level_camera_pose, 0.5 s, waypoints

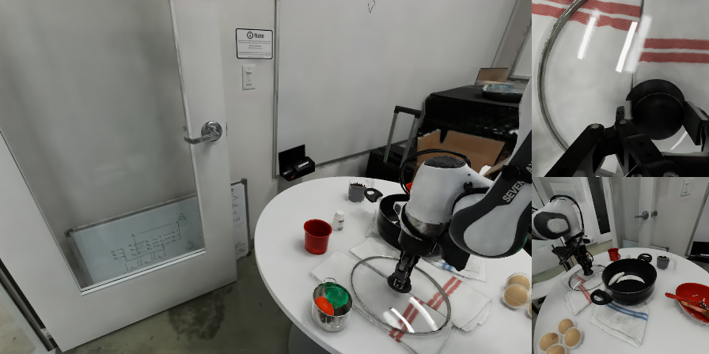R 362 557 473, 0 100 -2, -72 -1 -70, 45. Camera 615, 0 47 88, 100 -1 0
R591639368500600498428499430045

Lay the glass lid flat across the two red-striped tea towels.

R591640368501600500428501431006
